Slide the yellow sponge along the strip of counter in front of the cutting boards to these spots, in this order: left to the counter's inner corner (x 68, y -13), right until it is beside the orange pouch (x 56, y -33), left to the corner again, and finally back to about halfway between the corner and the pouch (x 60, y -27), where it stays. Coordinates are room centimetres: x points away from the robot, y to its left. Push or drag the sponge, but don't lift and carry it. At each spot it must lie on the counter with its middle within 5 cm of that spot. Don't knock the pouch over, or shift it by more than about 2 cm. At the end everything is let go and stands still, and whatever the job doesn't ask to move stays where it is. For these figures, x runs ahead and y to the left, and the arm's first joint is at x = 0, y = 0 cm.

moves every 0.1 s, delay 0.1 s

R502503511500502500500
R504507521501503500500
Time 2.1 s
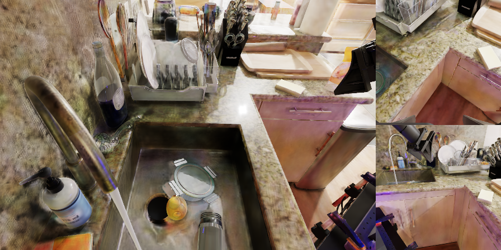C543 R607570365457566562582498558074

R507511534501505501492
R508517543501506501492
R506520543501505500500
R504522542501504500496
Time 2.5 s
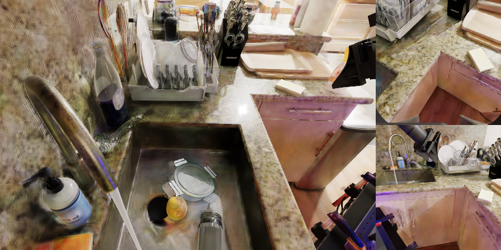C543 R610572376462563567586498550067

R503524542501504500493
R505526544500504500500
R503523532
R504524531499503500493
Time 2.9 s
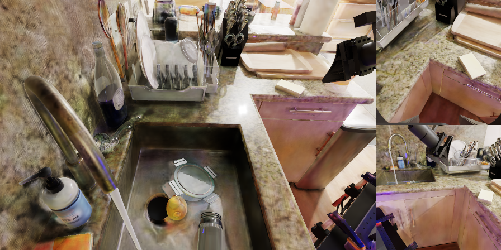C543 R612576389466562571590498544060

R504523533500503500494
R506524541501504501500
R505523532500503500500
R504523532500503500495
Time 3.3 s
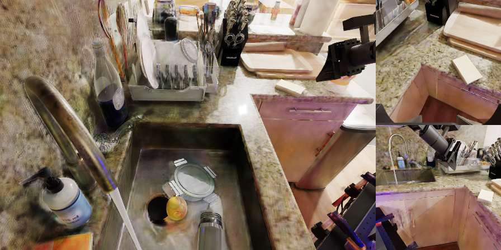C543 R614582399470561573592498540053

R504520534501504501495
R506522542502505501500
R506520533501505501500
R506521533501505501494
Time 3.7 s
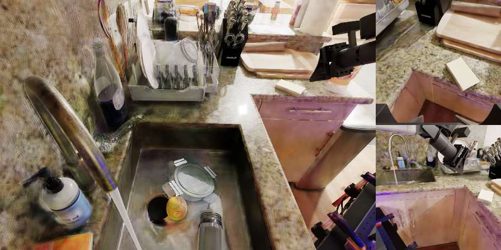C543 R616587408472560575593498536048

R506519534502505501494
R508522542502507502500
R507520533501506501500
R508523532501507501495
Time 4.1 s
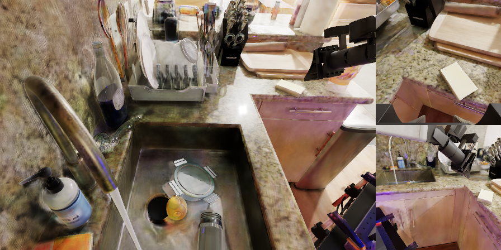C543 R617592418475558577595499532043

R508524533501507501495
R509526541502508501500
R509523532501507501500
R511527530501507500500
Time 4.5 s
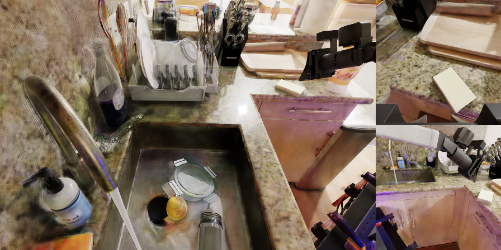C543 R619598428478557579596499527037

R509526528501507501500
R508526532502507501500
R509527530501507501500
R509526524500506500500
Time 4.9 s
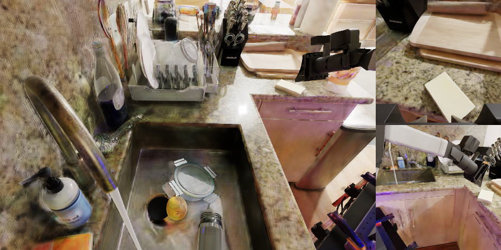C543 R620604435482555581598500522037

R509522520500505500500
R507518517500505500500
R506516514500504500500
R506517512500504500500
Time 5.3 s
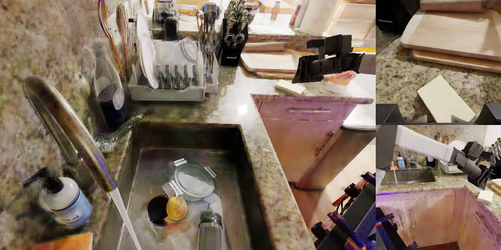C543 R621607440484554582598500519037

R507519511499504500500
R507520511499504500500
R507520511499504500500
R507519509498503500500
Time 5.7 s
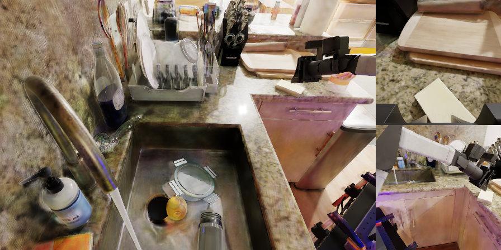C543 R621609442485553583599500517037

R506516507498503500500
R506513505
R505513504
R505513503
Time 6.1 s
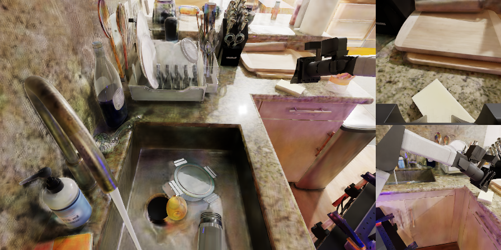C543 R622610443486553583599501516037

R505513503
R505513502
R504510501
R502505500
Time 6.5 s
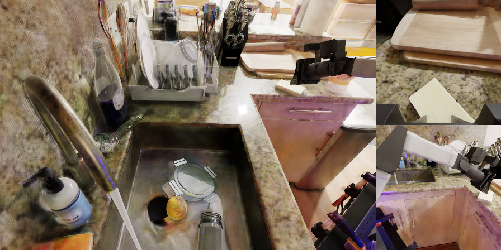C543 R623613444487555583599500515037

hold
R499498499
R498498499
R499498500
R499499499
R499498500
R499498500
R499498500
R499498500
R499499500
R499498500
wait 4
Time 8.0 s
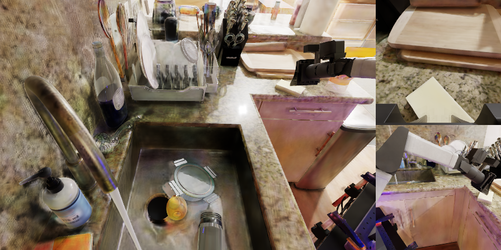C543 R623613444488555583599500514037

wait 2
R498506504498499499500
R497512509496499499500
R498528507494499499500
R500549498490499498500
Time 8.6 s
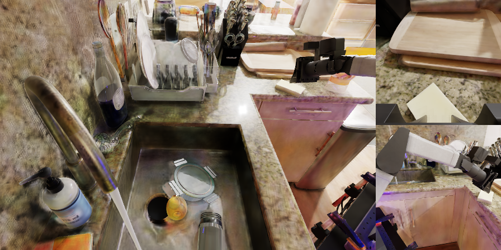C543 R622610448487552584599501514037

R501560488486499497500
R502560485485499497500
R502547485488499498500
R502539485489500498500
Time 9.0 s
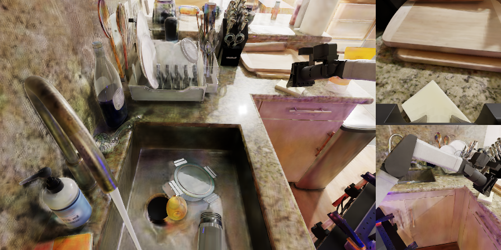C543 R622618448488556582599500514037

R490538485490497498500
R478538486491495498500
R466538486493493498500
R453538487494491499500
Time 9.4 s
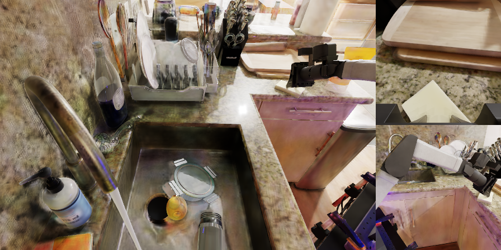C543 R621618448488556582599500514037

R449537486494490499500
R446539485494489499500
R448542485493489499500
R456541486493490499500
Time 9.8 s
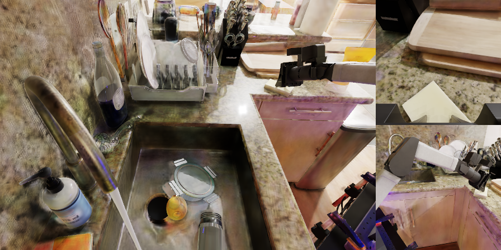C543 R606617448481551584597500523037

R455541486494490498500
R453542485494490498500
R454541485494490498500
R454542485494490498500
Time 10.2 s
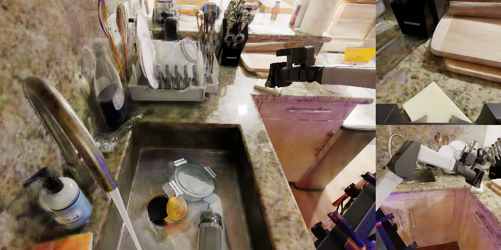C543 R593617449474546585596500529037

R457543485494490498500
R471543485493492497500
R483543485492494497500
R504542486489497496500
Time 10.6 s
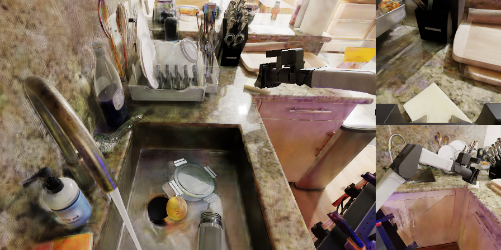C543 R584617448469543585594500534037

R519541488488500495500
R534540488486502495500
R546539488485505494500
R554537489484507494500
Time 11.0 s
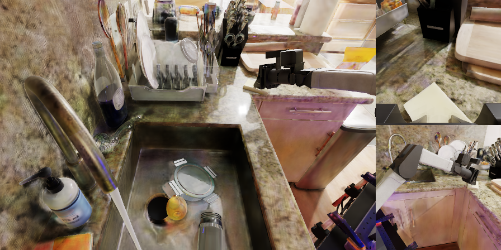C543 R585618448467543584593502536037

R565536489484510493500
R570537488483511493500
R566537485482510493500
R564537483482510493500
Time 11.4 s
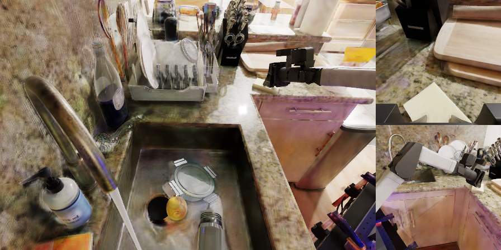C543 R599617451474545585596502528037

R562536482482510494500
R558535480482509494500
R560534480483510495500
R561533480484510495500
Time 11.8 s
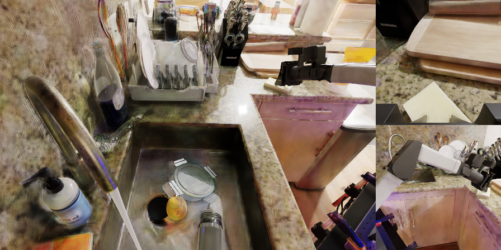C543 R613618453482549585598502520037

R558532480484510496500
R559531481484510496500
R560531481485510497500
R556530480485510497500
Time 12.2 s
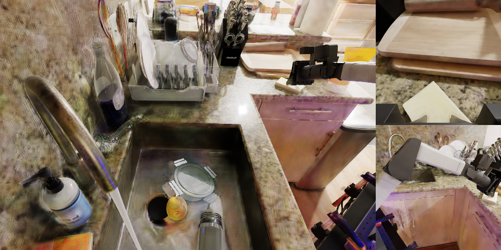C543 R627618454489551585599502511037

R555529479486510497500
R553529479486509497500
R538529478487507498500
R526528478487505498500
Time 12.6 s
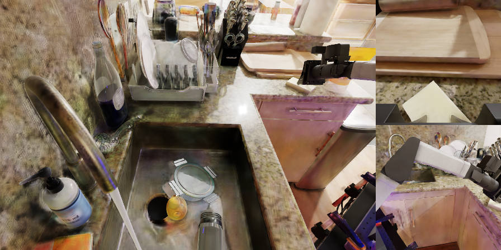C543 R641618455496552585600502503037

R503529477487501498500
R485528476488497498500
R471528476488495498500
R459529475489492498500
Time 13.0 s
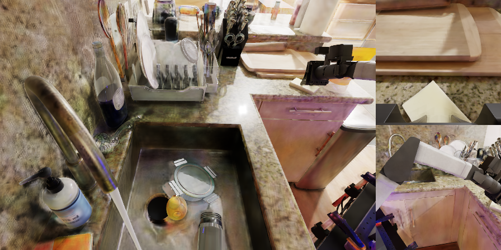C543 R642618454498553585600501502037

R451529474489490498500
R443530474489488499500
R441532473489487499500
R446534474488488499500
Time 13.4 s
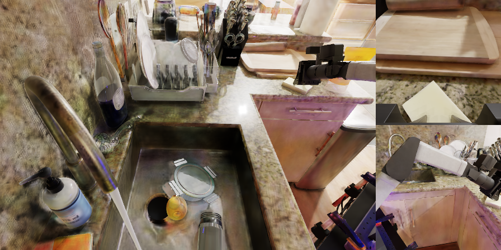C543 R628617453493551586600499508037

R448536475489488499500
R448536476490488499500
R453537479490489499500
R452538481491489499500
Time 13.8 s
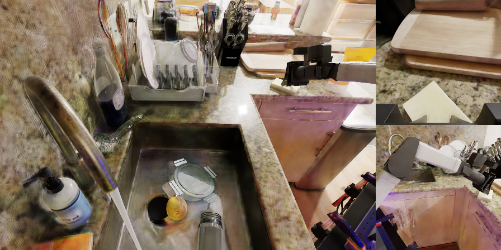C543 R614617450485551585598499517037

R450538483492489499500
R453539483493489499500
R450540483493489499500
R449540482494488498500
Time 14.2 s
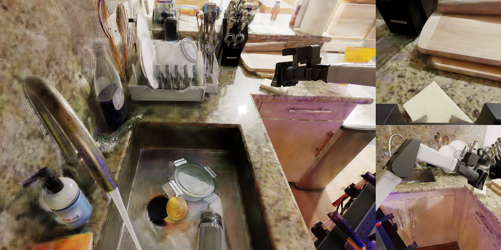C543 R601617449478548585597500525037

R452541483494489498500
R454542482494489498500
R456543483494490498500
R469543484492492497500
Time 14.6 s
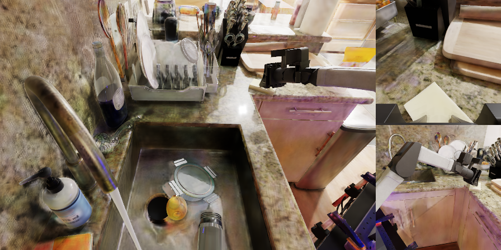C543 R587617448471544585595500532037

R481543485491494496500
R504542486489497495500
R522541488487500495500
R536539490486503495500
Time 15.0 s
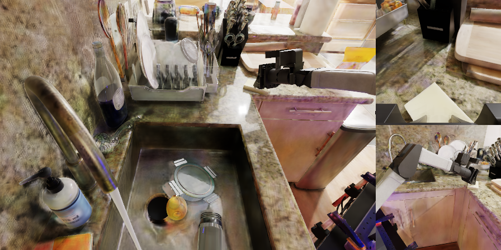C543 R583618448469543585594500535037

R548537490485505494500
R559535491485508494500
R569534491484510493500
R572534490483511493500
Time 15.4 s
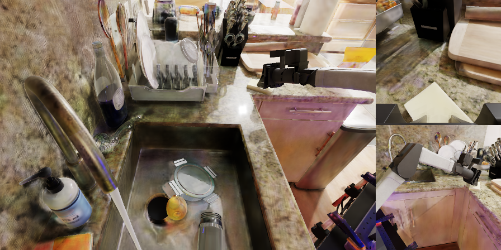C543 R592617450470544585595502532037

R570535487483511493500
R565534485483511494500
R562533483484510494500
R561532483484510495500
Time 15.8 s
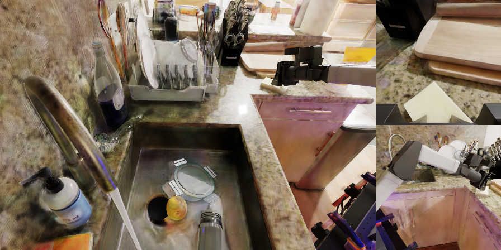C543 R609617453479547586597502523037

R560531483485510495500
R559529483485510496500
R545530482486508496500
R530530480486505496500
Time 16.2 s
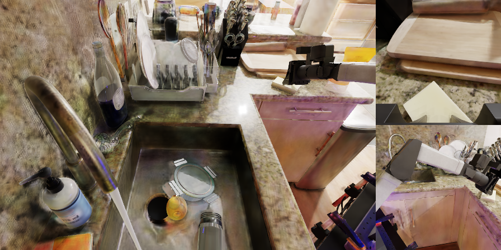C543 R623617454487549586599502514037

R517509482490503497500
R510486485494502498500
R510466481492502498517
R510448478491501498517
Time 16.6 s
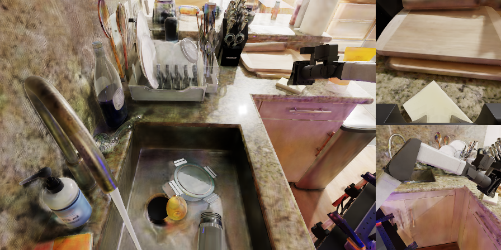C543 R625617452489554584599501513045

R510438464491501498528
R512437450490501498517
R512457448490501498511
R509476459492501498500
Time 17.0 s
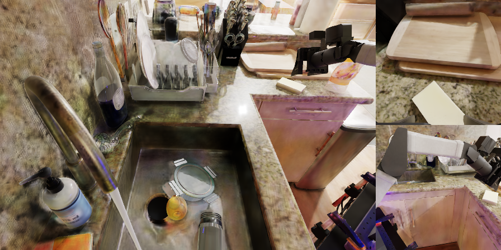C543 R627598444489558581599501513075

R507496470492501498500
R506511475491501498500
R505516476490501498500
R505511477492501499500
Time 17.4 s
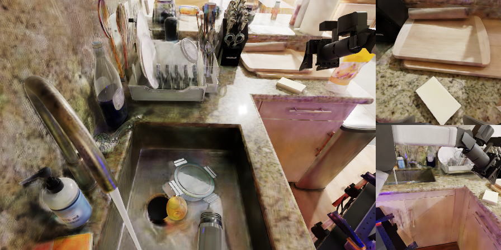C543 R628595439490561579599500512074

R504501479495501499500
R504495481497501500500
R503492485
R503494487
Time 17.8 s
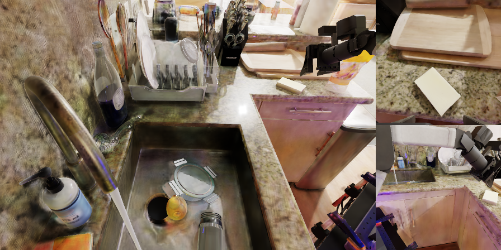C543 R629596436491563577599500512074

R503498489
R503500489
R503501489
R502501489
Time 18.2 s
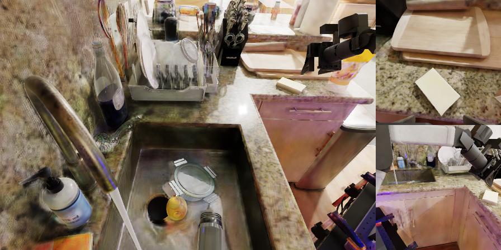C543 R629595435491563577599501512074

R502499491
R502498495
R501498498
hold
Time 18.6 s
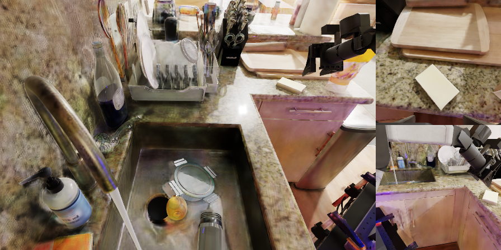C543 R629595433491564576599501511074

hold
R501502500
R500502500
hold
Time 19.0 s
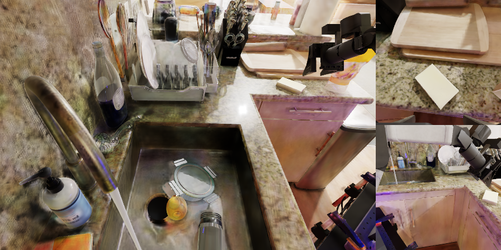C543 R630595433491564576599501511074

hold
hold
hold
hold
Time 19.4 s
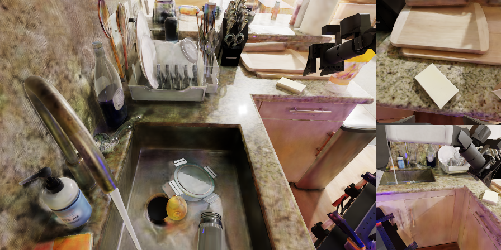C543 R630595433491565576599500511074

hold
hold
hold
hold
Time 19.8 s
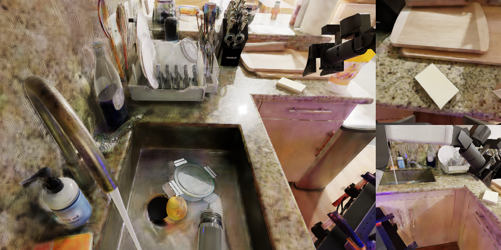C543 R630595433491565576599500511074

hold
hold
hold
hold
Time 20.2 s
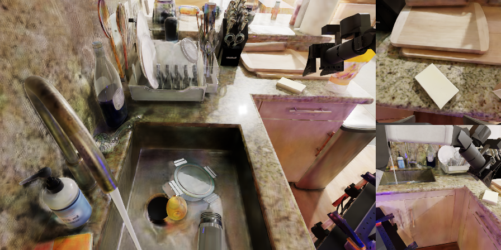C543 R630595433491565576599500511074

hold
hold
hold
hold
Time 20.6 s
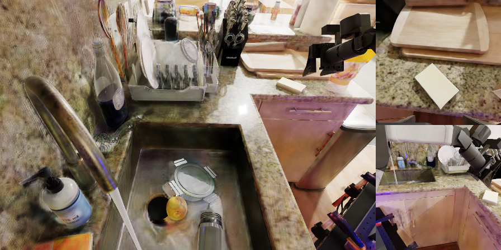C543 R630595433491565576599500511074

done
